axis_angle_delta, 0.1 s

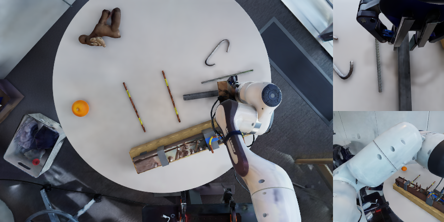R 708 -25 24, -2 16 -99, -99 -15 -1, 35. Camera 757 231 1100, -13 1 -99, 1 -100 -1

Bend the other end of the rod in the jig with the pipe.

position: -0.3 0.0 -0.1; rotation: 0.21 0.98 0.01 0.5; gripper: 4.4
